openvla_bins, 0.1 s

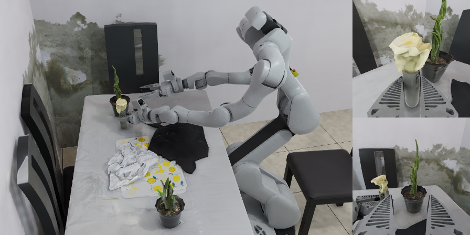R -194 -136 2212, -97 21 15, 1 -56 83, 94. L -299 -6 2172, -72 2 69, 61 -45 65, 43. Camera 1294, 0 -83 -56

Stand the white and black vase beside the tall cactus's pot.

128 128 128 128 128 128 199 128 128 128 128 128 128 81
